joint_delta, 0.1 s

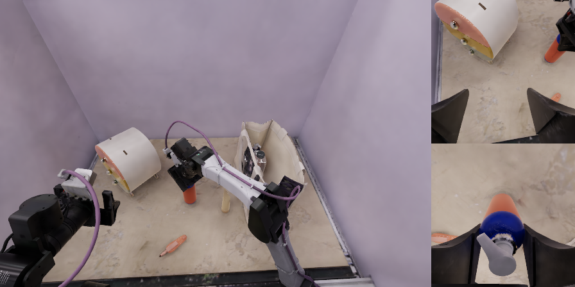R joints 43 124 119 -55 1 1, 374 44 138, 36 32 -87, 67 -74 1, 54. L joints -11 37 60 -46 -3 2, 220 276 298, 91 -12 -40, -15 -99 -6, 87. Camera -86 -33 839, 70 -5 -71, -5 -100 2

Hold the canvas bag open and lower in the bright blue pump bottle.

R497473534468503503460 L448507476553504525500
